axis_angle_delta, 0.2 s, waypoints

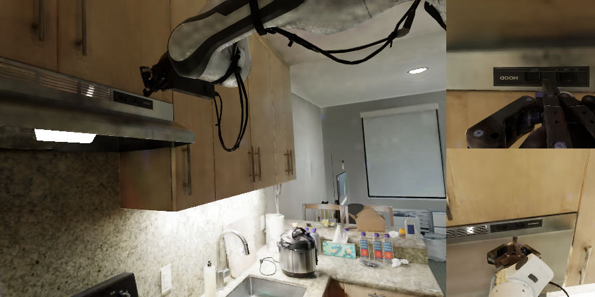R 679 101 956, 94 10 -31, -11 99 0, 0. Camera 31 429 742, 73 -68 7, -68 -73 -4

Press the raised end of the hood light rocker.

position: 0.4 -0.1 0.6; rotation: 0.07 -0.90 -0.44 1.1; gripper: 0.0
